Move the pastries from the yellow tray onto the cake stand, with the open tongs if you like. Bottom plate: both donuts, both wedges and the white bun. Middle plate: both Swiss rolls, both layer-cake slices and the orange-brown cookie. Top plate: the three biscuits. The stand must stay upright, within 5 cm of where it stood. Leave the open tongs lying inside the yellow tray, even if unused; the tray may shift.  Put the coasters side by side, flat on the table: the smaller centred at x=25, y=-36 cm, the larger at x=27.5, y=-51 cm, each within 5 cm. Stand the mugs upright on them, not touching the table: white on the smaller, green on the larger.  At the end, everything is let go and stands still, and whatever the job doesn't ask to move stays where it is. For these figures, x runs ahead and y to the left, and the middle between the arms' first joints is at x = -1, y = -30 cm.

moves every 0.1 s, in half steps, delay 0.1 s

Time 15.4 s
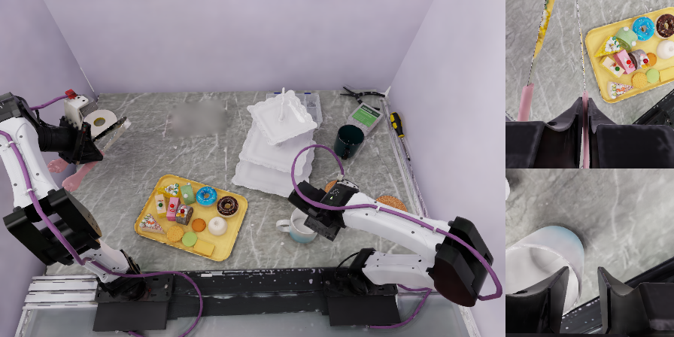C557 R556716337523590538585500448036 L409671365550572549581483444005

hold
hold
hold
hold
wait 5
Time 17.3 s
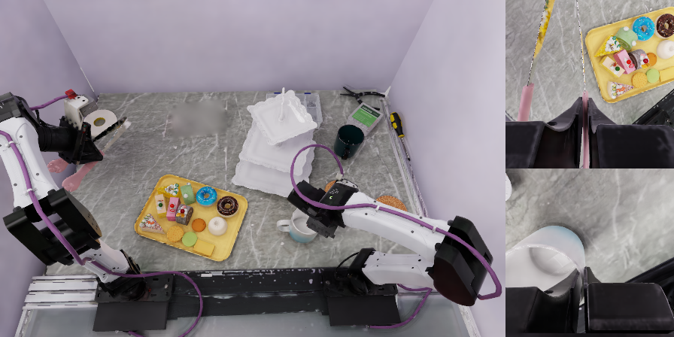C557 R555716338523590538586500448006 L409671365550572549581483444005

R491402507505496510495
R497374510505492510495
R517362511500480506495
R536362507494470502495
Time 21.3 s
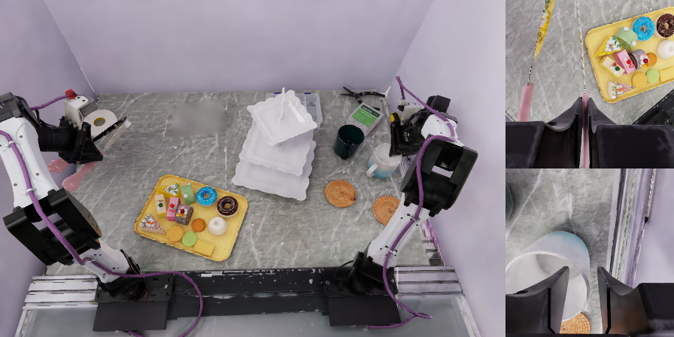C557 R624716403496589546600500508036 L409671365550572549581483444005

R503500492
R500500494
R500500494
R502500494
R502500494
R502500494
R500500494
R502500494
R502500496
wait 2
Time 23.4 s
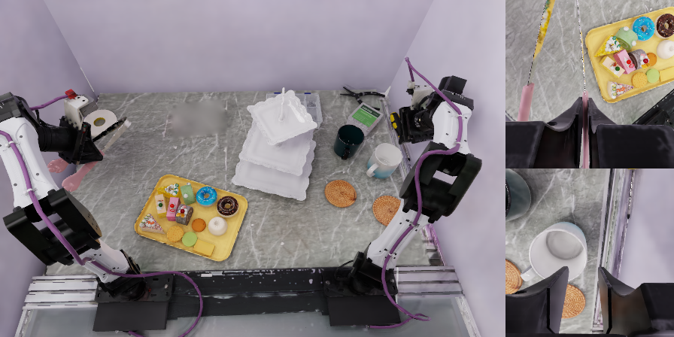C557 R622696402497588548599495515039 L409671365550572549581483444005

R354576433473400512507
R360570442479398509507
R369552451489398507500
R373546453492398505500
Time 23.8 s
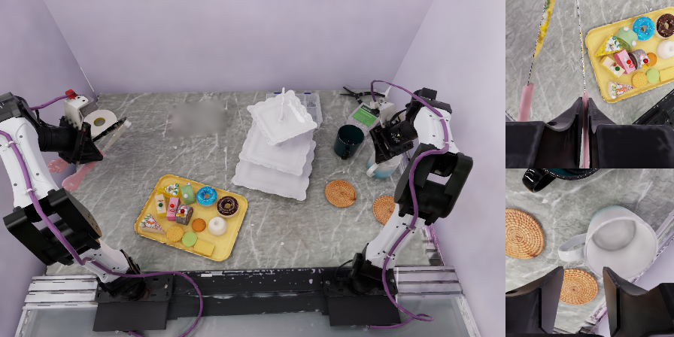C557 R604706391477593528584504554049 L409671365550572549581483444005

R375542451494398506500
R383560456492408505500
R393576458488418505500
R421576476492444505500
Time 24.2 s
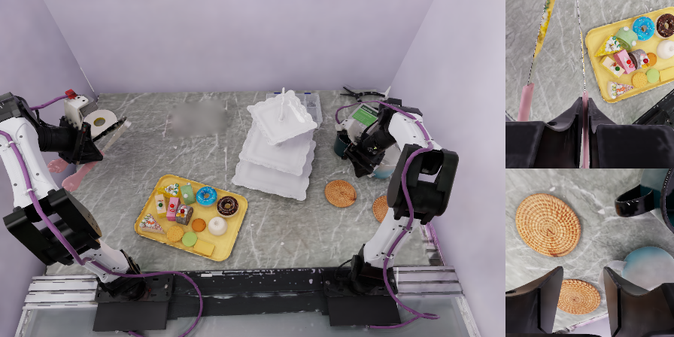C557 R587714384469594510552508585050 L409671365550572549581483444005

R444576496498466506500
R465572508500482506500
R473564510500490506500
R477544512502492506500
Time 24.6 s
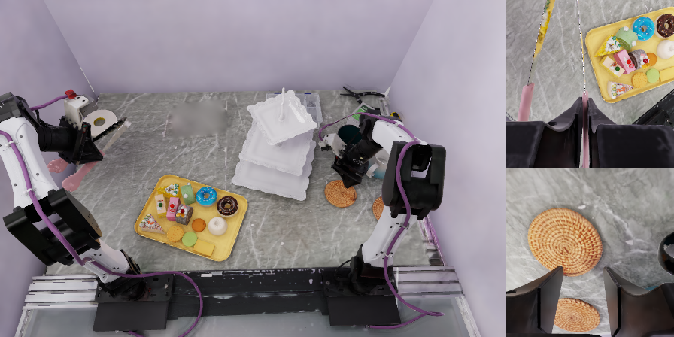C557 R581723381468595502537510592050 L409671365550572549581483444005

R479528511502492506500
R480520505500492506500
R480518503497492508500
R480518499495492508500
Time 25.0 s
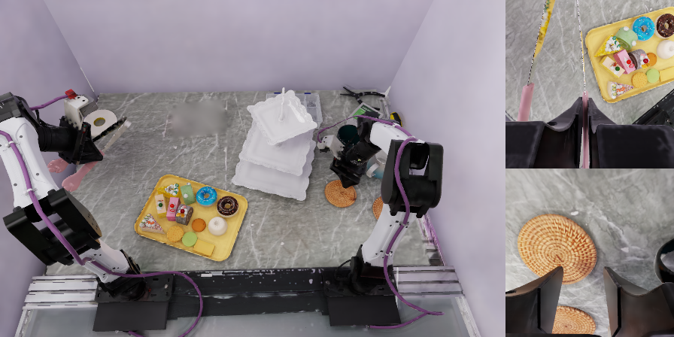C557 R580725382468595504536508593050 L409671365550572549581483444005

R478516496495494508500
R480514497496494506500
R484506499498496506500
R490502499
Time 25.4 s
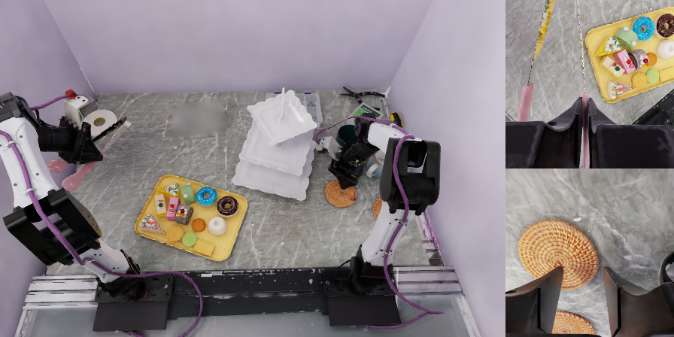C557 R578727382466594502533510594050 L409671365550572549581483444005

hold
hold
hold
hold
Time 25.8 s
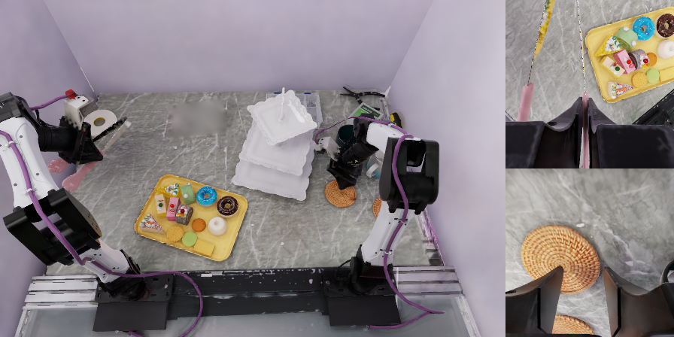C557 R578728382465594501533511594050 L409671365550572549581483444005

hold
R500512496
R498526494
R499538492
R498542494
R498530500
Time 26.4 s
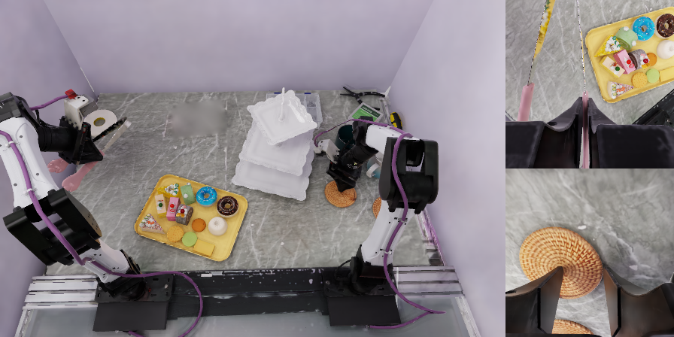C557 R577730381465594501533512594050 L409671365550572549581483444005

R498518502
R497508492504506498500
R493498479506510498500
R491496459506518498500
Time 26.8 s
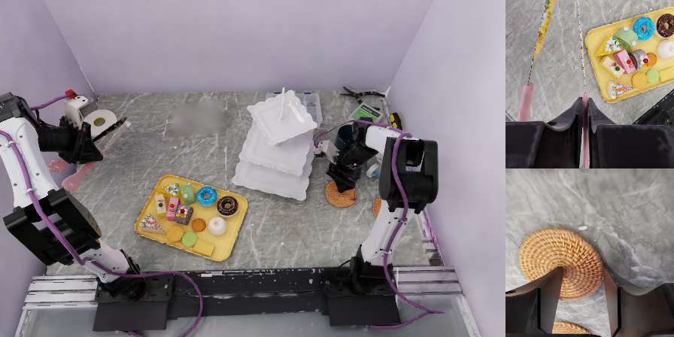C557 R577731381465594502533511594050 L409671365550572549581483444005

R486498441502528498500
R485496433500536500500
R485500435500542500500
R486504447502544500500
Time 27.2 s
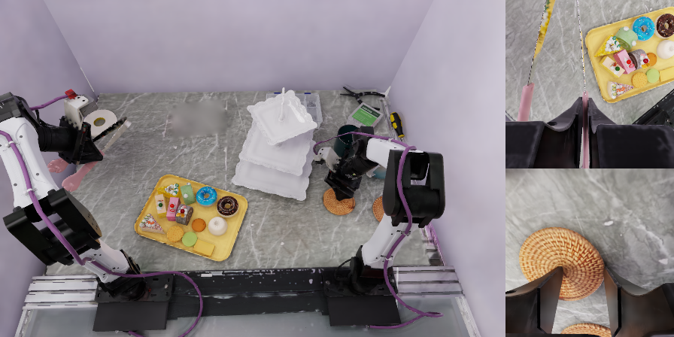C557 R575730371465593508544509589050 L409671365550572549581483444005

R487508455502546500500
R487504461502548500500
R487500461502552500500
R484496449504562502500
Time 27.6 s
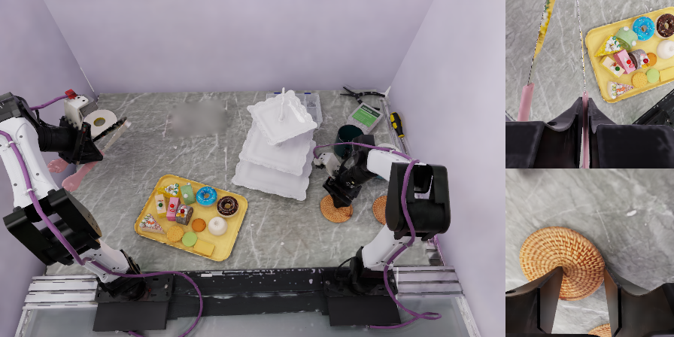C557 R573730365465592516558508581050 L409671365550572549581483444005

R485494455500554502500
R491494479504552500500
R493496487508550499500
R493500489510548497500
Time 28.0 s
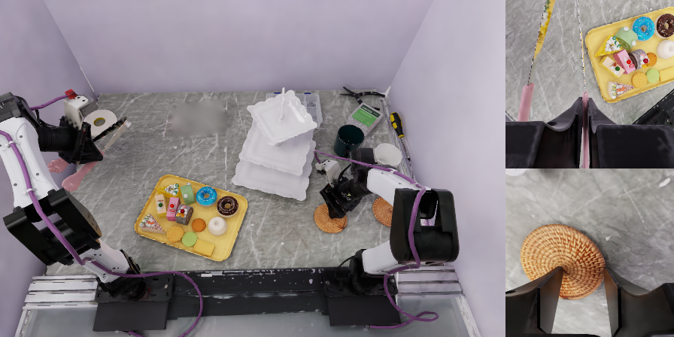C557 R570730357466592520571512569050 L409671365550572549581483444005

R493504489510548497500
R494502496512546497500
R494504494512546499500
R494502494510546499500
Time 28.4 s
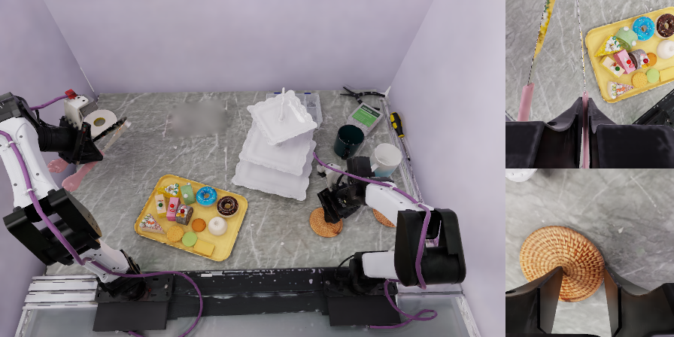C557 R567730354469591528582511556050 L409671365550572549581483444005

R494502494510546499500
R494500494508544499500
R494500494510544499500
R496504496510544499500
